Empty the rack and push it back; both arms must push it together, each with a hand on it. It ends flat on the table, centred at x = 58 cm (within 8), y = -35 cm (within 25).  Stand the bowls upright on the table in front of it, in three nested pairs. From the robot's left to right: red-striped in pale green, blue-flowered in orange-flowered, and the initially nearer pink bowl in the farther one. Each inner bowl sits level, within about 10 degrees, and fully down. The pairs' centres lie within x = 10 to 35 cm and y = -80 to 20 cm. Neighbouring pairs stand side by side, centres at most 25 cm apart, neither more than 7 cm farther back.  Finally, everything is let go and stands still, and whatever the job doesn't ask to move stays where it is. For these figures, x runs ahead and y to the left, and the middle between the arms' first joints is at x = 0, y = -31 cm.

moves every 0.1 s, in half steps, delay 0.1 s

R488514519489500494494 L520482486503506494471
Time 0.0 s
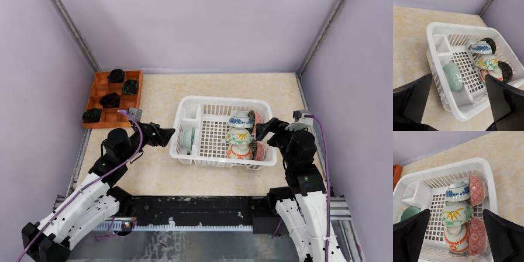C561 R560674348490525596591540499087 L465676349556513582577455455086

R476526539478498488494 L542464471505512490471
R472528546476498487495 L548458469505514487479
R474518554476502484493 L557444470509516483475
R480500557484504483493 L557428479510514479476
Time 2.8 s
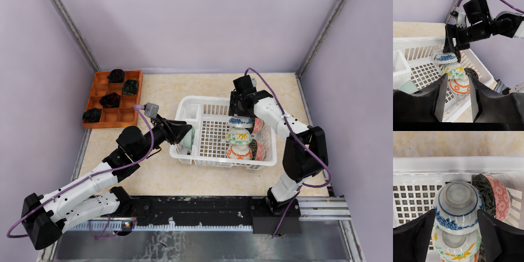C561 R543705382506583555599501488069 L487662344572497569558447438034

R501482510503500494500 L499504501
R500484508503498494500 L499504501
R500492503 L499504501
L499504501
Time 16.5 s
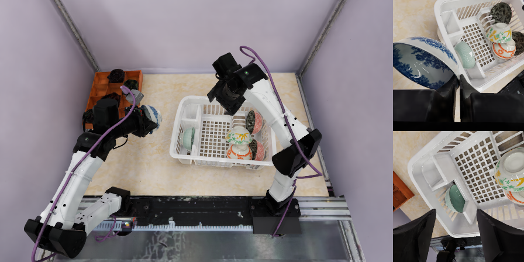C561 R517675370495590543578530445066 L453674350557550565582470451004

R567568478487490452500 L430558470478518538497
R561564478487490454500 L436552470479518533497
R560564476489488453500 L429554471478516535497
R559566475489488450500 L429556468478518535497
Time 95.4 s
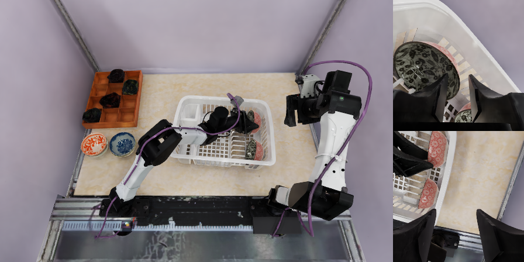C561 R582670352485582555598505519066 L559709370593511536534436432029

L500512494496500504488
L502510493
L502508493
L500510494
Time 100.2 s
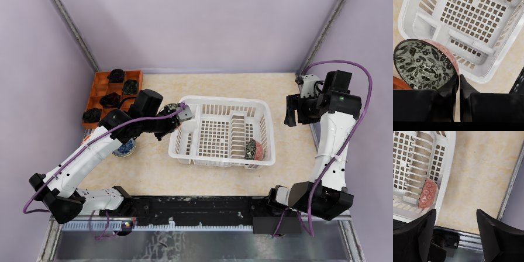C561 R582670352485582555598505519066 L470674343555573540535523409004

L434520474508526517497
L420530471508528520497
L438520476507524516497
L444524473507528516497
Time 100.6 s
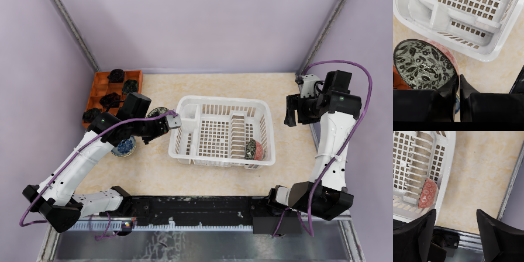C561 R582670352485582555598505519066 L458678340549579537526527407004

L447532473505532514497
L436546470504534518497
L448536475504526513497
L458540473504530513497
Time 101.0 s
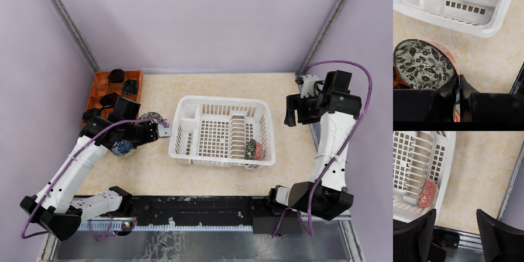C561 R582670352485582555598505519066 L448683337544584532514529405004

L462550475504534510497
L453566473501536513497
L464552479501528510497
L479556481501532507497
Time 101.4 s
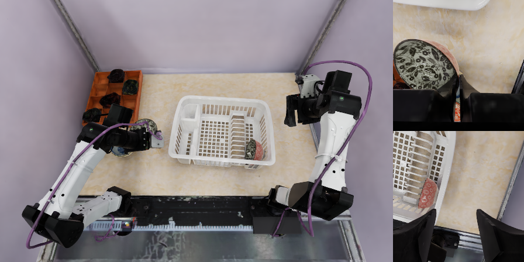C561 R582670352485582555598505519066 L439691334539588527501528404004

L491564484501536507497
L488578484501536507497
L492562491503530506497
L503550500507526502497
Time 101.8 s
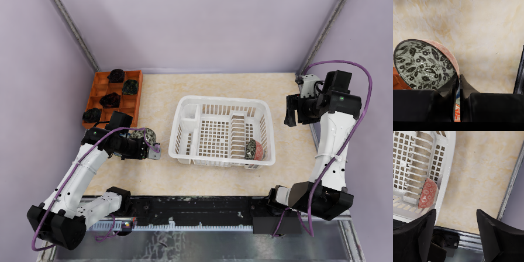C561 R582670352485582555598505519066 L436702330535592517486523404004

L513540507510524499497
L514542509507522499497
L511538506504518499497
L513532507504516499497
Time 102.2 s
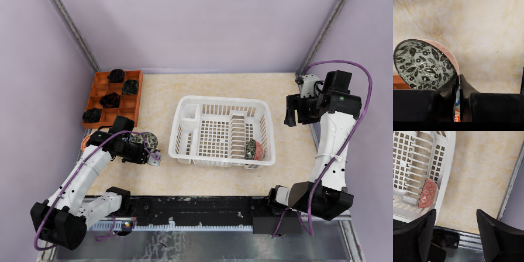C561 R582670352485582555598505519066 L436707330535593515478523405004

L513530505504514499497
L511530503504512499497
L508528503503512500497
L507528502503510500497
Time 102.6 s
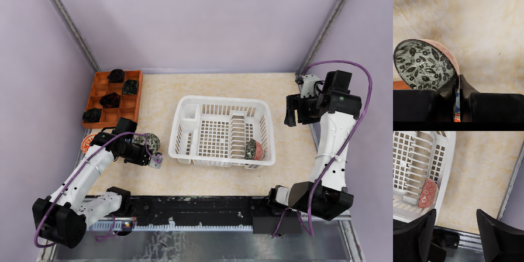C561 R582670352485582555598505519066 L437711330535593513473523407004

L507528502501510501497
L506522500501508499497
L506516500501508499497
L503512500503506497497
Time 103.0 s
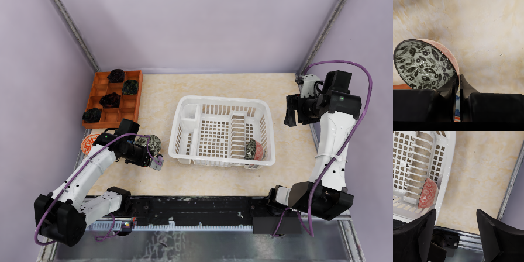C561 R582670352485582555598505519066 L437713330534593512470523407004

L503510500
L503510497
L503510497
L503508497
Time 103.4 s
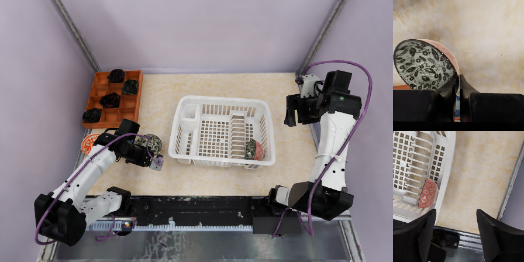C561 R582670352485582555598505519066 L437714330534593512469523408004

L503502500
L504498502
L506496500
L504498499
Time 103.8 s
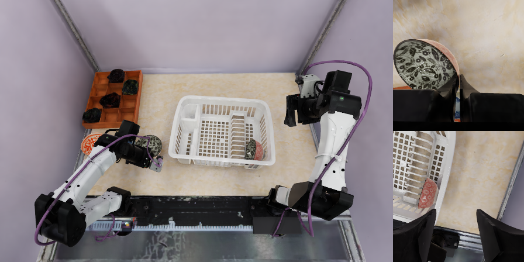C561 R582670352485582555598505519066 L437714331534593513467524409004

L503500497
L503502497
hold
hold
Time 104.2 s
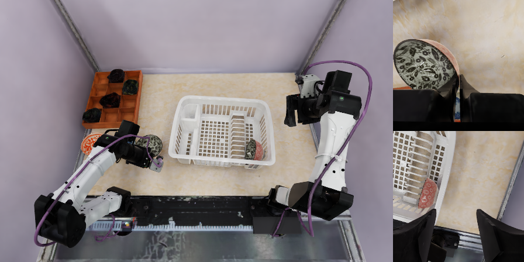C561 R582670352485582555598505519066 L438714330535593512467525409004

hold
hold
L501526499501498499497
L501550499503498497497
L503558497504498496497
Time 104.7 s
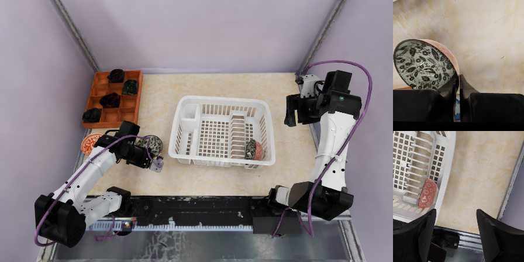C561 R582670352485582555598505519066 L438718329536593512467524409004

L504548504507498496497
L508524517511498495497
L509514521513498493497
L508506517510498496497
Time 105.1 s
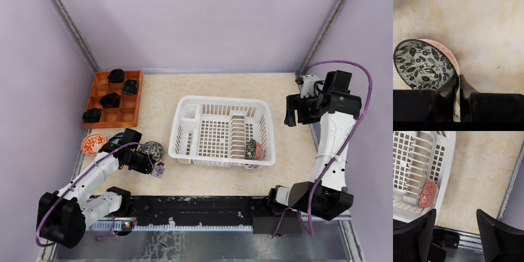C561 R582670352485582555598505519066 L438725328536592512467525409004

L505502511507498496497
L501500507
L501500504
hold
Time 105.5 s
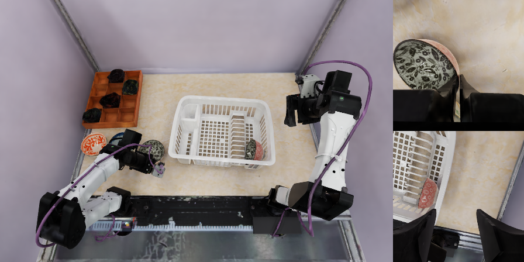C561 R582670352485582555598505519066 L438726329538591515468528409004

hold
L500500503501498499517
L501500501500498500517
L500500500500500500515
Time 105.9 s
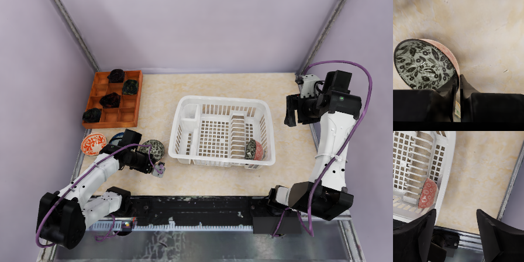C561 R582670352485582555598505519066 L439725330538591517468530410018

L497502494
L497504491
L497504491
L497504491
L493494490
L488482487
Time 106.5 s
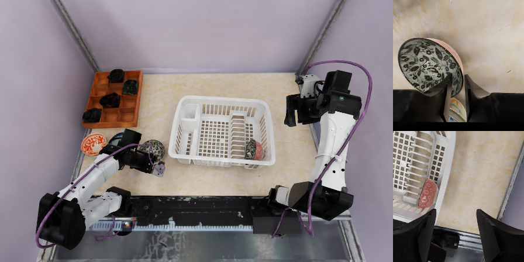C561 R582670352485582555598505519066 L439725330538591517468530410019

L479460484
L475438488
L487394495499506490500
L502368496493514481500
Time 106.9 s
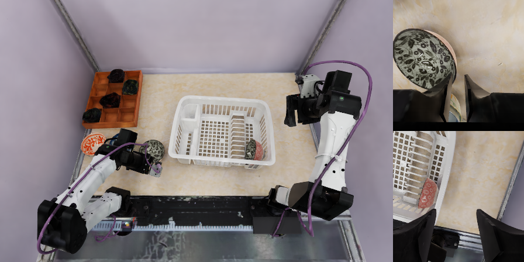C561 R582670352485582555598505519066 L435719329538591517472529408019

L533360499486518477500
L558366497482522473500
L577402494478522474506
L586430495478520477506
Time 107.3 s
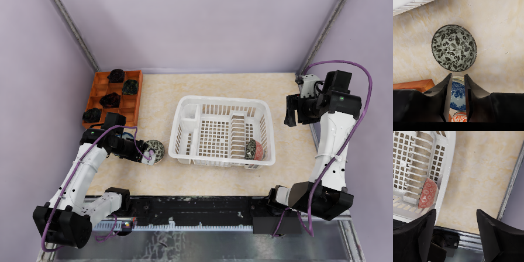C561 R582670352485582555598505519066 L440698333549586511470529409021

L588448500479516478500
L592456507484510477500
L593462517486508477500
L597470524488506476500
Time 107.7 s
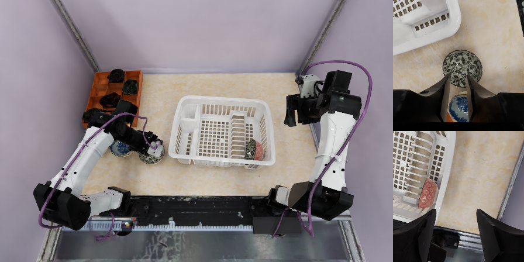C561 R582670352485582555598505519066 L453694334557582498464522409025

L574474523495504480500
L577476529498502480505
L583480532498504477505
L599480538496506476500
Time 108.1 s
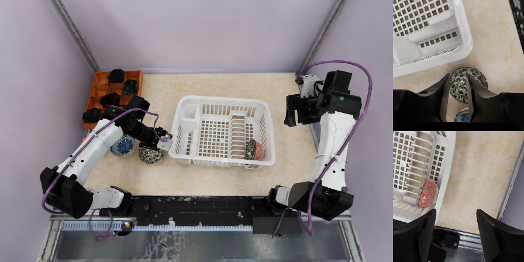C561 R582670352485582555598505519066 L463693336562578492463519409029

L578482533499504479500
L581484533499504479500
L585482532499506476500
L604486537498508474500
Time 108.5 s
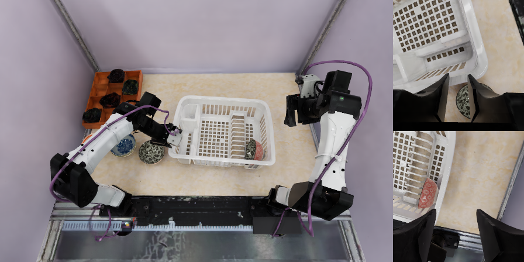C561 R582670352485582555598505519066 L473695339567573487463518409029

L583486532499506479500
L584488531499506476500
L588486532501506475500
L605488538498508472500
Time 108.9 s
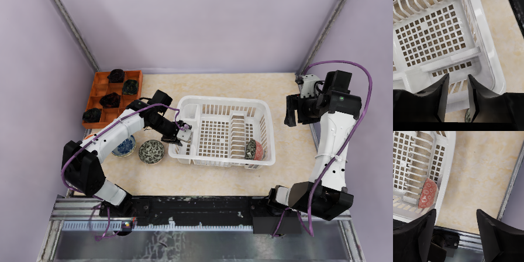C561 R582670352485582555598505519066 L483698343571568482462516409029

L587488531499508476500
L585490532499508476500
L588488529501508475500
L604490534499510470500
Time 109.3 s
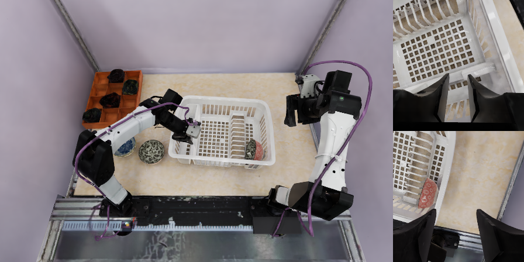C561 R582670352485582555598505519066 L494701346575562478461515409029

L586488526499508476500
L586492526499508476500
L590488528499508473500
L604490531498510469500
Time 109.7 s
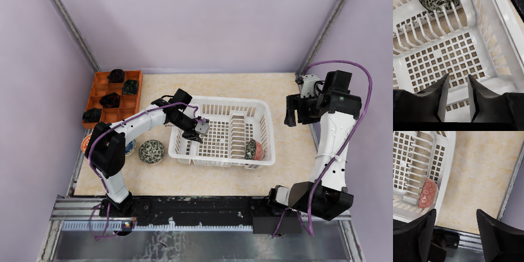C561 R582670352485582555598505519066 L504704349579555473459515410029

L584490522499508476500
L584494522498508474500
L588490524499508473500
L605492530498510469500
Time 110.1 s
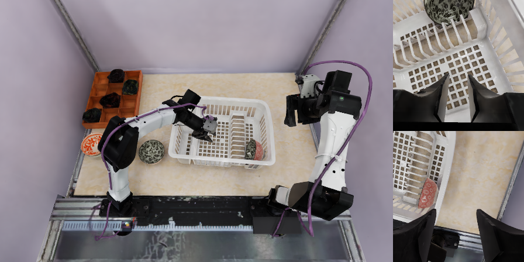C561 R582670352485582555598505519066 L514708352582548469458514410029

L584492522499510476500
L583494518498510474500
L586490518498510474500
L597490521498510472500
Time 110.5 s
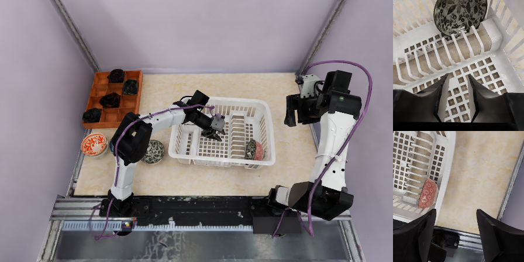C561 R582670352485582555598505519066 L525713355585540465457513411029

L583492515499510476500
L572494506498510477500
L565484505499508479500
L563478509502508479500
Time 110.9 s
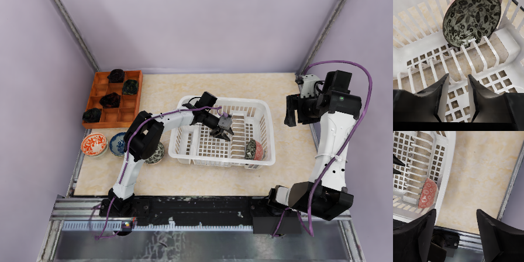C561 R582670352485582555598505519066 L534717357586533461455512411029

L559480504503508480500
L551482501503508483500
L544482500503506483500
L541482503503506486500
